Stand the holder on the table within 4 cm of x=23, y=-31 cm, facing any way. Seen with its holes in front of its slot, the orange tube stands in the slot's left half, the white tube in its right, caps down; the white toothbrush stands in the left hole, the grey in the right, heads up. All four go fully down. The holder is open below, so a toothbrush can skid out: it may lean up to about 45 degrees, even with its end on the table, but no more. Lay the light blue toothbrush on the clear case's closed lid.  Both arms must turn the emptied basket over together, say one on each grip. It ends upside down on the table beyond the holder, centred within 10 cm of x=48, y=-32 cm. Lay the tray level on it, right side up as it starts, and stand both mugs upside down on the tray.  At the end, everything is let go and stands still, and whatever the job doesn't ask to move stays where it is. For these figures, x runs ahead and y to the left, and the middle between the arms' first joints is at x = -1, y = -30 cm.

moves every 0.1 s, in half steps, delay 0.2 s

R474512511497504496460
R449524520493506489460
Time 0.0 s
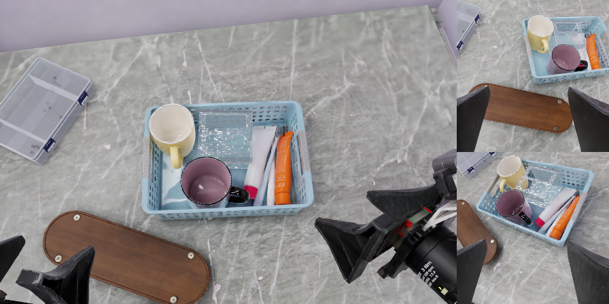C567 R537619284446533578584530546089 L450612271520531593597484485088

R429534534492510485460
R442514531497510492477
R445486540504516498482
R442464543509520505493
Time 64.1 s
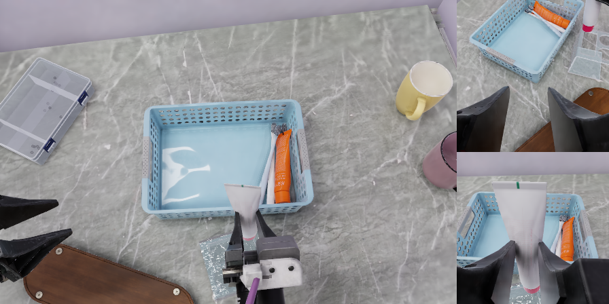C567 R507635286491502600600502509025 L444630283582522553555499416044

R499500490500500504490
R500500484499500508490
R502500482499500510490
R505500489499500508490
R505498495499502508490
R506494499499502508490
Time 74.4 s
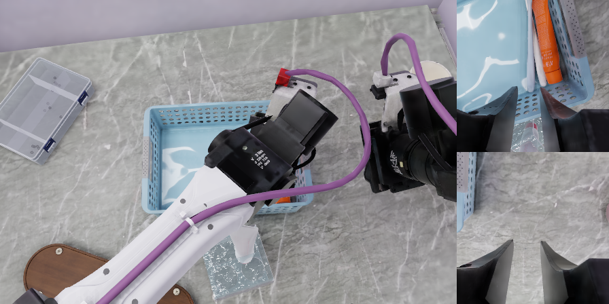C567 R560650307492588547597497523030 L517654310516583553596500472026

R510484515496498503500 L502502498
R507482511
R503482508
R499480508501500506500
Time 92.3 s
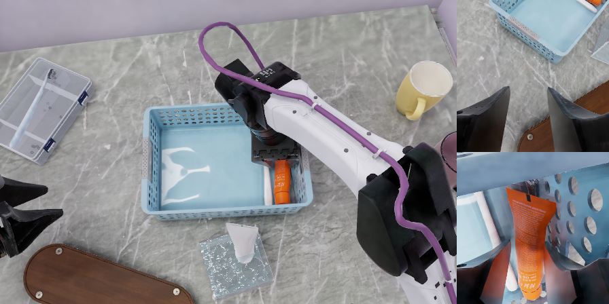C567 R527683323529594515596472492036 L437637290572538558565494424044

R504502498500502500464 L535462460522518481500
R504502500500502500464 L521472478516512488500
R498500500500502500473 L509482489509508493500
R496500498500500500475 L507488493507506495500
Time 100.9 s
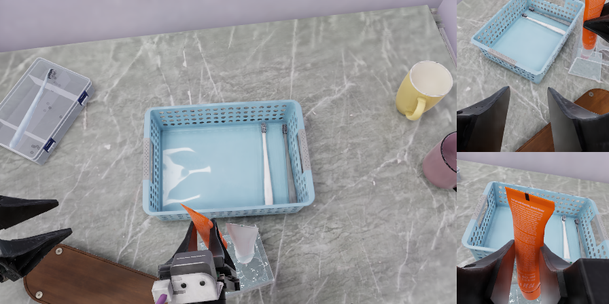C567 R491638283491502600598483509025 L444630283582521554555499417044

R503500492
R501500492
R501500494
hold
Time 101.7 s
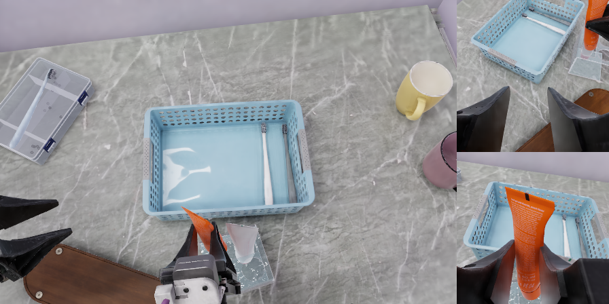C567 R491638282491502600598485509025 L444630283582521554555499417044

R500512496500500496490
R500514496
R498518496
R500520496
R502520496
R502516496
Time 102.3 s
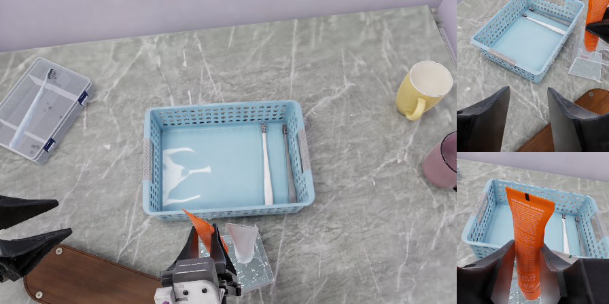C567 R492640282491502600598483509025 L444630283582521554555499417044

R502516496
R502516496
R502520496500500502490
R504522498
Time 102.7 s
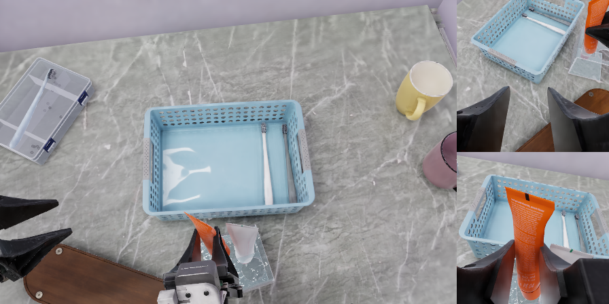C567 R492642281491502600598483509025 L444630283582521554555499417044

R502518498500500504490
R504518498499500506490
R502518496499500508490
R504518497499500510490
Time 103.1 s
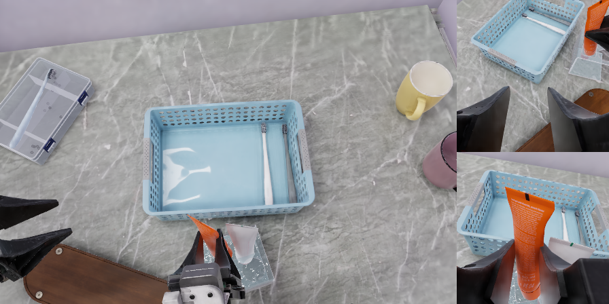C567 R493645281491502600598483509025 L444630283582521554555499417044

R502520496499500512490
R504520497499500512490
R502518498499500512490
R502520496499500512490
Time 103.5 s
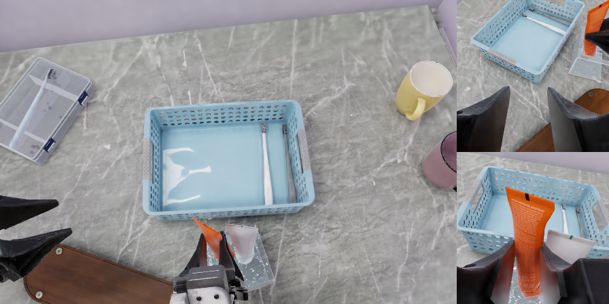C567 R494647281491502600598485509025 L444630283582521554555499417044

R500518496501500512490
R502520496501500512490
R502520496499500512490
R502518498499500512490
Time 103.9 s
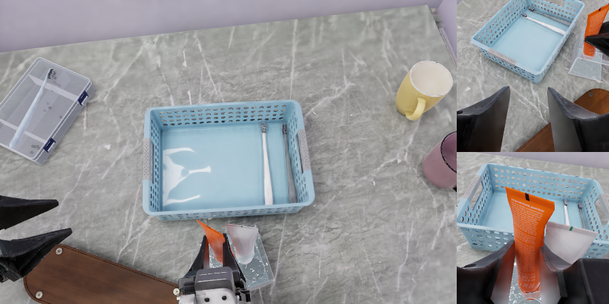C567 R495650280491502600599488509025 L444630283582521554555499417044

R502516498498500514490
R500512498499500510490
R500516496499500510490
R498516496499500510490
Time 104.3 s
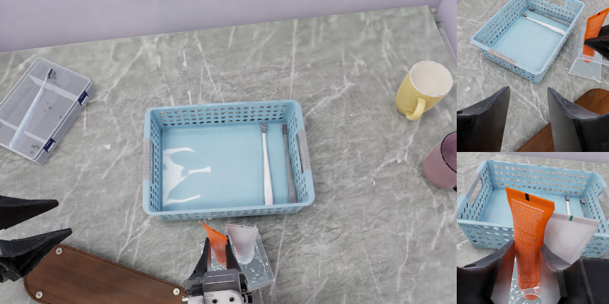C567 R496653280492502600599492509025 L444630283582521554555499417044

R500520496499500512490
R502522496499500512490
R502522496499500512490
R500520496498500514490
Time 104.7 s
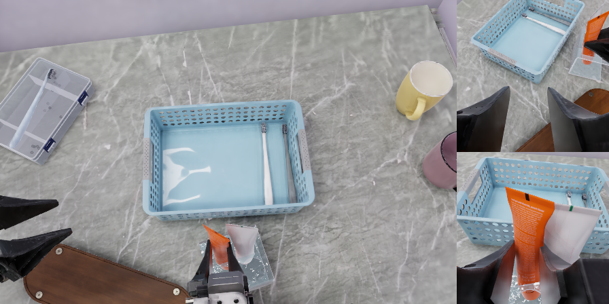C567 R497655279492502600599494509025 L444630283582521554555499417044

R498514498499500512490
R498508498499500510490
R498504500499500506490
hold
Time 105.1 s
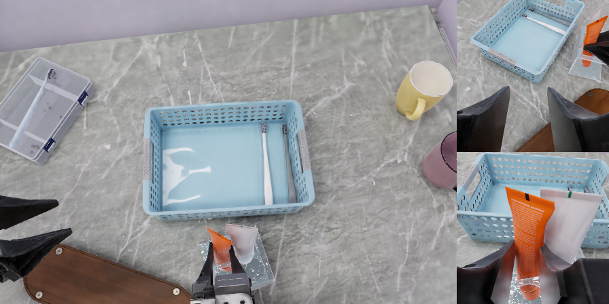C567 R497658279492502600600497509025 L444630283582521554555499417044

hold
hold
hold
hold
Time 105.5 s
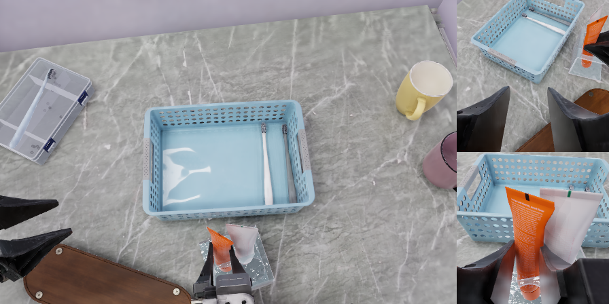C567 R497658279492502600600499508025 L444630283582521554555499417044

hold
hold
hold
hold
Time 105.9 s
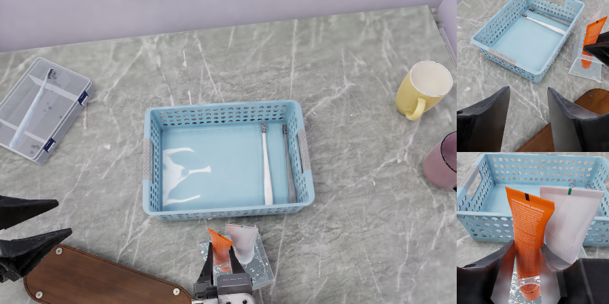C567 R497658279492502600600500508025 L444630283582521554555499417044

R500500500500500500514
R500500500500500500511
R500500500500500500510
hold
hold
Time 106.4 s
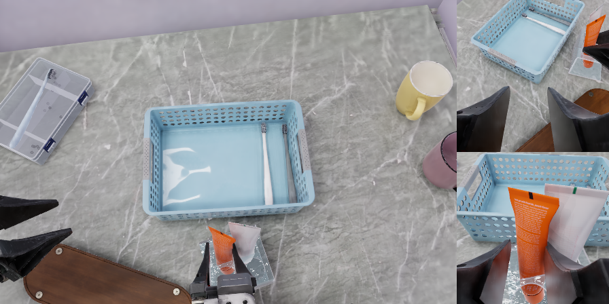C567 R497658279492502600600500508036 L444630283582521554555499417044

hold
hold
hold
R503496474
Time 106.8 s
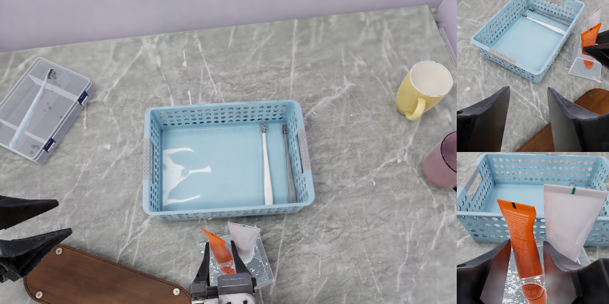C567 R497658279492502600600500508036 L444630283582521554555499417044

R504494448
R509492429495500487500
R515490429497498475500
R519486458495502475500
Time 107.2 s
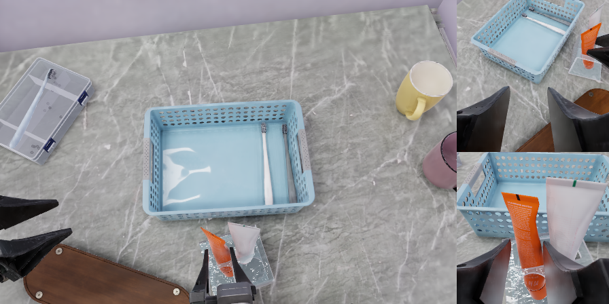C567 R496658274490502599599500510036 L444630283582521554555499417044

R516484482492510483500
R516464488493512495500
R522444483494512501500
R529396489488512501500
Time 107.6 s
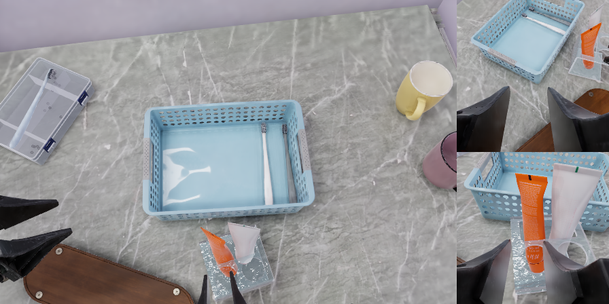C567 R496657267487505599599494513036 L444630283582521554555499417044

R531348496482512498500
R530356500484512498500
R542344519473510491500
R550366520475510487500
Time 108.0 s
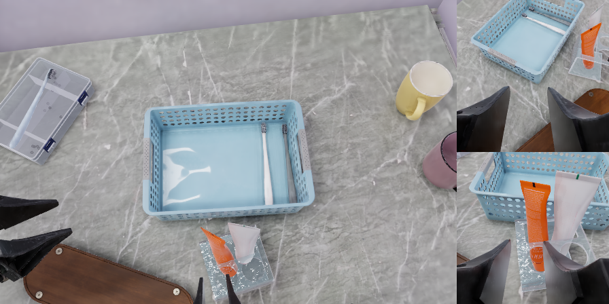C567 R495652265489507599599496512036 L444630283582521554555499417044

R558362535470508484500
R565396558462508483500
R565436576454506480500
R556466585448504482508
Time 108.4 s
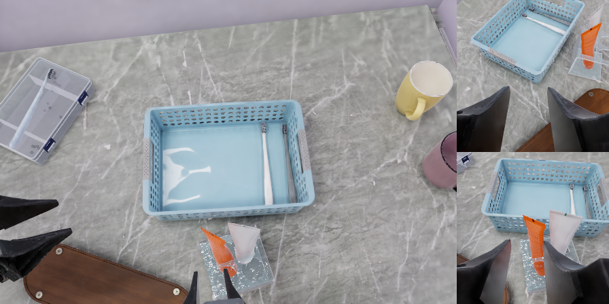C567 R496634267490518598600499510036 L444630283582521554555499417044

R544482586445500485508
R530490556457494489506
R528492554455492492500
R528488556454492496500
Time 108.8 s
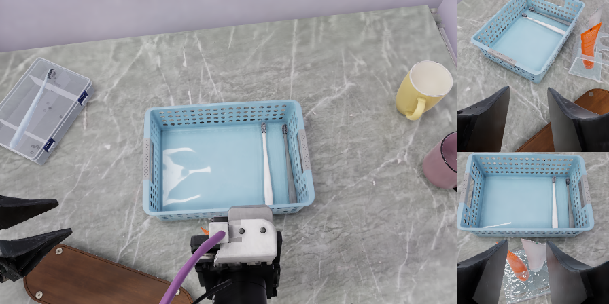C567 R504630282499540591600497503043 L444630283582521554555499417044

R521480547462494499500
R527482560460496499500
R527496558454494496500
R521502545458492495500
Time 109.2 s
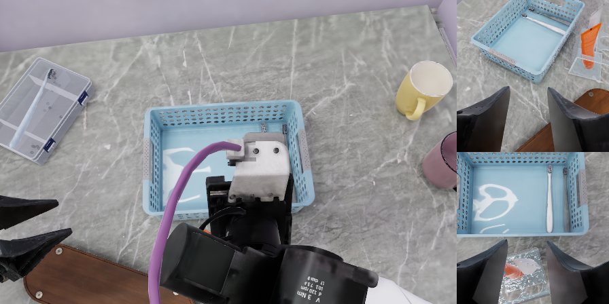C567 R508629292500557582600498502043 L444630283582521554555499417044

R528512554456496495500
R532520552452494494500
R521514541458492497500
R525526545458494497500
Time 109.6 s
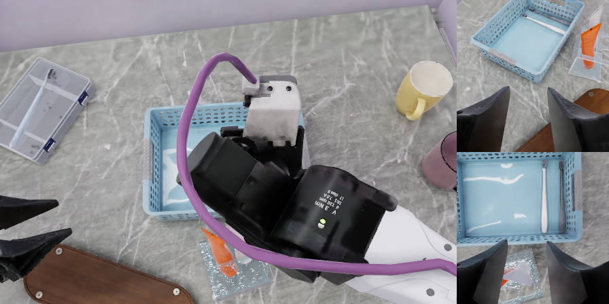C567 R511630302501571570600499501043 L444630283582521554555499417044

R529536542456494497500
R524534537460494499500
R521544539460494501500
R530552538458496501500
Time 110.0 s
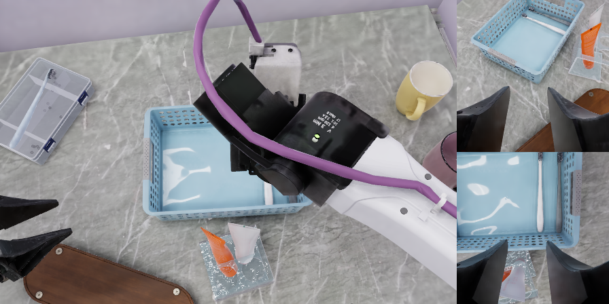C567 R513635311502583555600498500043 L444630283582521554555499417044

R526550537460496501500
R519536526469496502500
R516530518473496503500
R515520512475496503500
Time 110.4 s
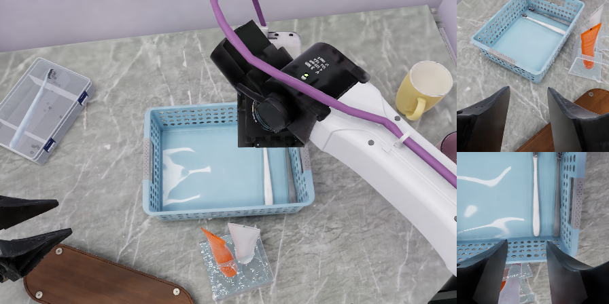C567 R517645319503592539600498498043 L444630283582521554555499417044

R512512516479496504500
R512516516481496504500
R519516510482498500500
R519508508484498500500
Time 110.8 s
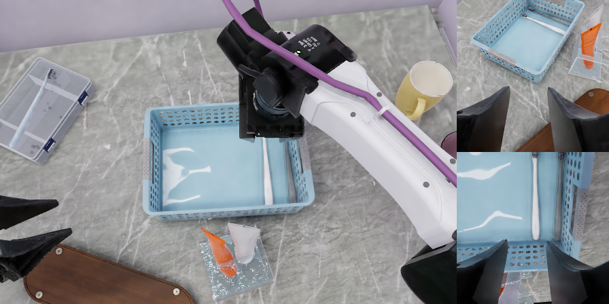C567 R517651323502595530600498499043 L444630283582521554555499417044

R515502508488498503500
R516500504488498503500
R516500504488498503500
R515500508490498503500
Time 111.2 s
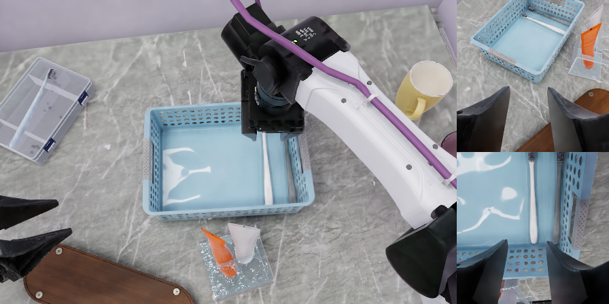C567 R518654325502597524600498499043 L444630283582521554555499417044

R514500504490498501500
R514496498492498501500
R512490497494498501500
R513488495
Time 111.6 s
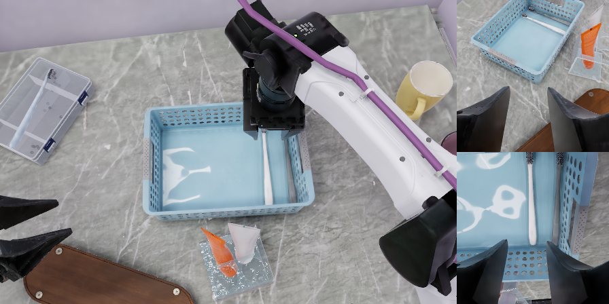C567 R519656326502598521600498498043 L444630283582521554555499417044

R512486497
R512486497
R510488499
R508492499
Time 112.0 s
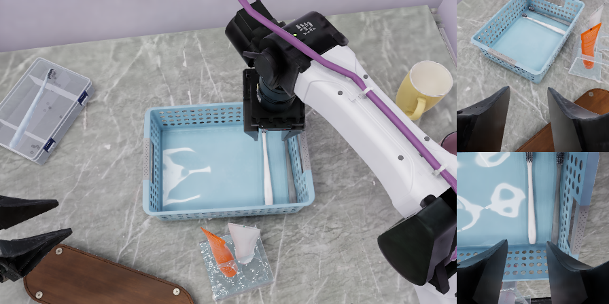C567 R519656326502598520600498499043 L444630283582521554555499417044

R502498496
hold
hold
hold
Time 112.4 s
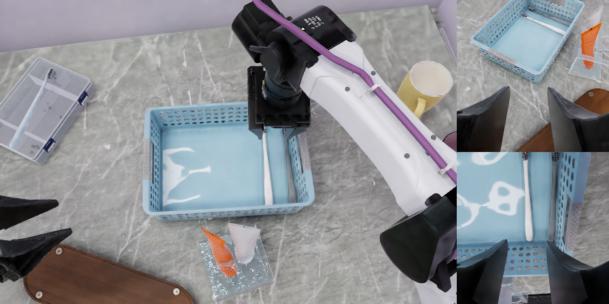C567 R521655326501598518600499499043 L444630283582521554555499417044

hold
R498526500498498500480
R498554498496498500480
R497582496492498499486
R495594493492496501500
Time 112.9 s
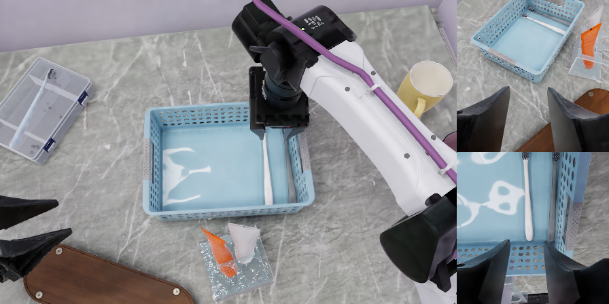C567 R521657325502599517600498500024 L444630283582521554555499417044

R490582503
R489580509503498506500
R489576511505498505500
R490572513505500505500
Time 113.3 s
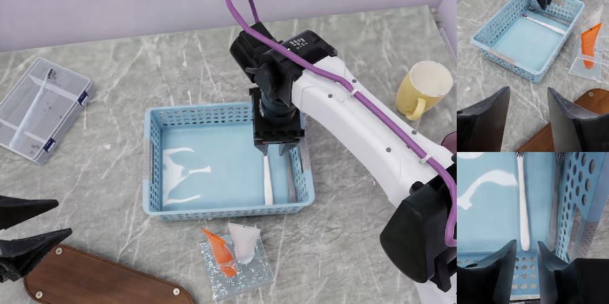C567 R521669323503599511600497501024 L444630283582521554555499417044

R490570513507500505500
R493576511505500505500
R495562507
R495542507
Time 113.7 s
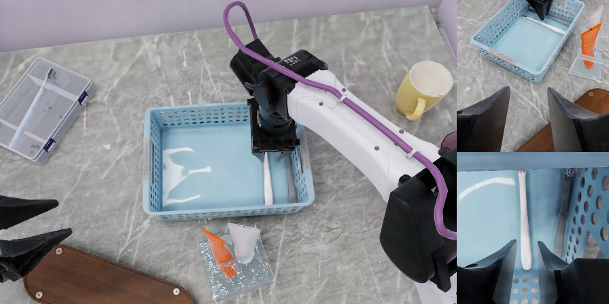C567 R521678323502599512600498501024 L444630283582521554555499417044

R495524507
R498518502
R500518498
R502518498
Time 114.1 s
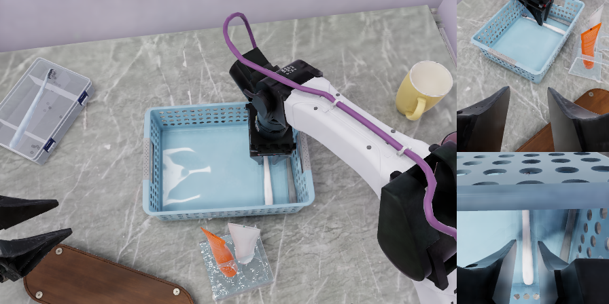C567 R520682325501599514600499501024 L444630283582521554555499417044

R502516496
R502512498
R500508498
R500504500
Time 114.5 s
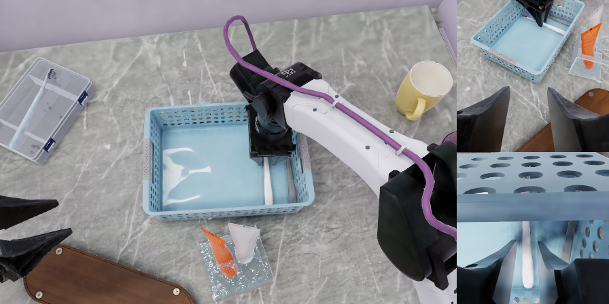C567 R520684324500599514600499501024 L444630283582521554555499417044

hold
hold
R500502498498500498476
R502502498498500498476
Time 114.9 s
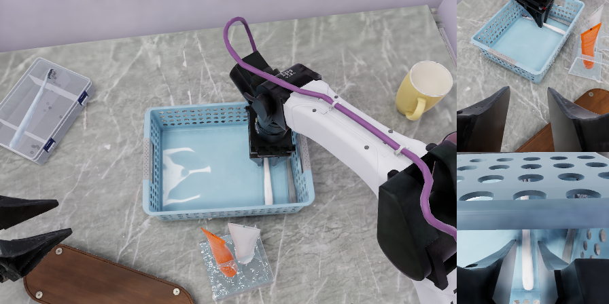C567 R520684324500599514600500501024 L444630283582521554555499417044

R500502498500500500485
R500502500500502500492
R500502500500502500492
R500502500500500500492
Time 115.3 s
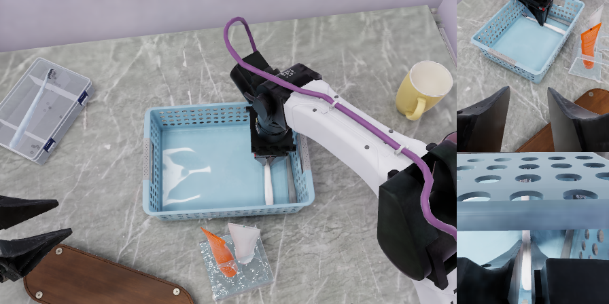C567 R520684324501599514600499502009 L444630283582521554555499417044

R500478498
R498454496
R498422496502502500492
R500390498506502501492
R500354502516502502492
R502326500522502503492
R504346498522502501492
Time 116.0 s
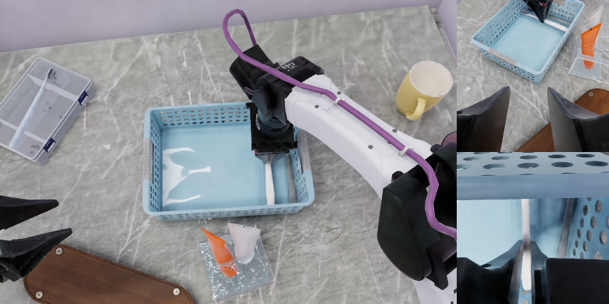C567 R520680324501599513600498502009 L444630283582521554555499417044

R502326500528502501492
R503320494530502500492
R505356493524502499492
R507390489518502498492
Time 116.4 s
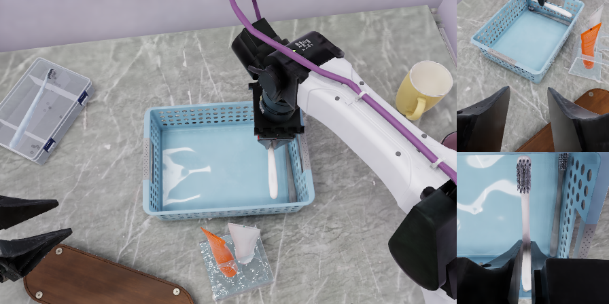C567 R520663326500598520600500502009 L444630283582521554555499417044

R512426485512504497492
R511444489510504497492
R507448493510504499492
R502448496512504501492
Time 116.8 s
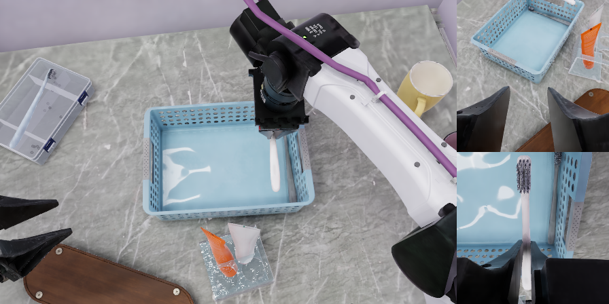C567 R520654325500597524600499502009 L444630283582521554555499417044

R500450498512502503492
R500456500512502503492
R500470500508500503492
R500492502
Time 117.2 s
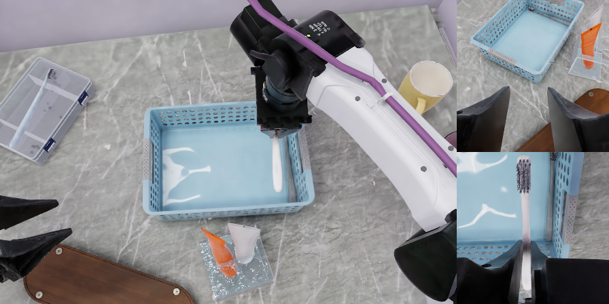C567 R521648324501596527600499501009 L444630283582521554555499417044

R500510502
R500516502
R498516500
R498516500
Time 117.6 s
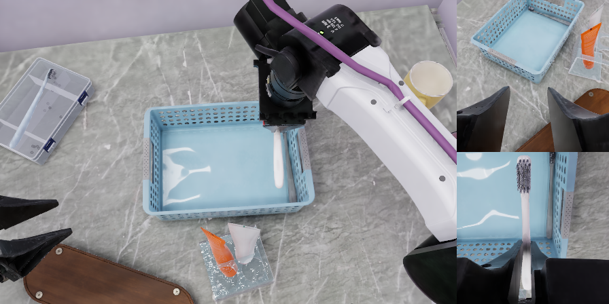C567 R521645325500595530600500501009 L444630283582521554555499417044

R498516500
R498516500
R498516500
R500514502
R500514500
R500510500
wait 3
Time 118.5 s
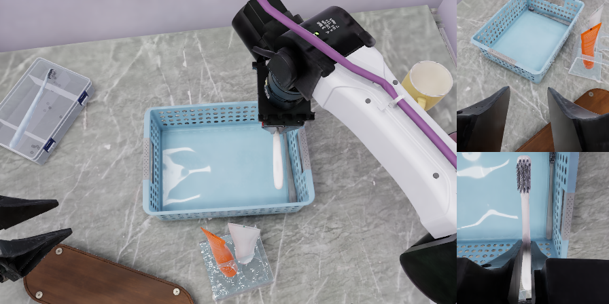C567 R521647325501596529600499501009 L444630283582521554555499417044

R508460481508498501492
R517418462518496504492
R525376445528494505492
R526330439539492511492
R519352460537496511492
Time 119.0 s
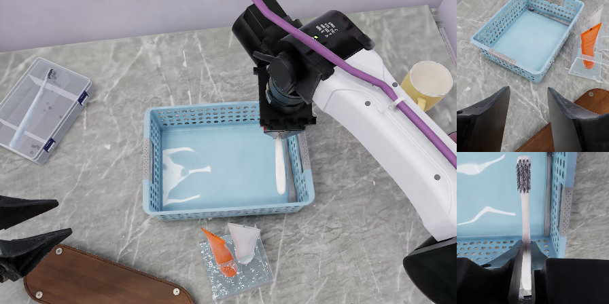C567 R522646322502596528600497502009 L444630283582521554555499417044

R523376456536496506492
R524408449530496500492
R518428438534494500492
R506420432544492505492
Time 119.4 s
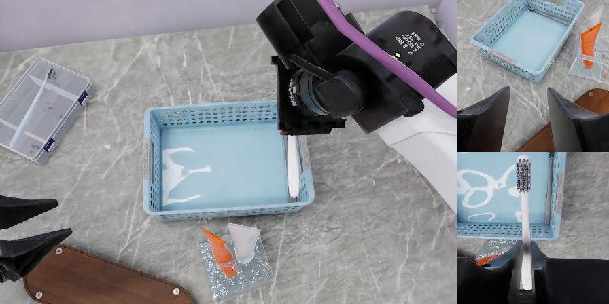C567 R523625314494589545600504505009 L444630283582521554555499417044

R496424433555492511492
R485430444563494516492
R474450450564496518492
R467460458566500520492
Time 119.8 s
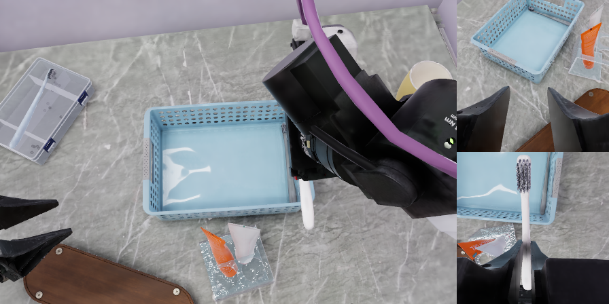C567 R524618300491582556599501514009 L444630283582521554555499417044

R462462463566502522492
R462458463567502526492
R462452463567502528492
R466450462567504530492
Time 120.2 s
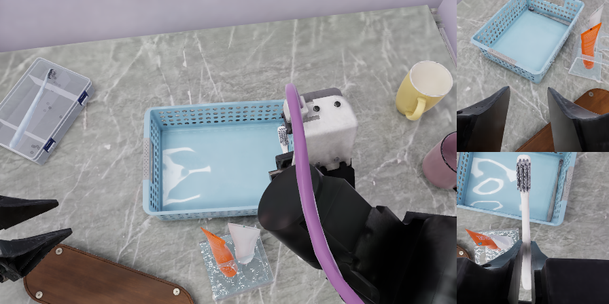C567 R519618288483565574597498524009 L444630283582521554555499417044

R460462463567504530492
R454476466565504530492
R466476484549508526492
R461482493543510525492
